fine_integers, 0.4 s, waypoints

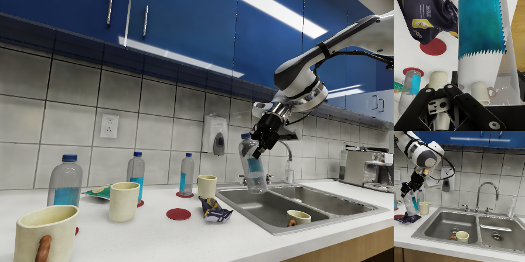R 462 52 237, 4 59 -81, -100 9 2, 67. Camera 32 441 271, 91 -40 6, -40 -91 8
46172,5220,23740,-17658,19452,5924,6716

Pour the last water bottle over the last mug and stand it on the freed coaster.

47245,-7863,26518,-17728,20324,4917,2754
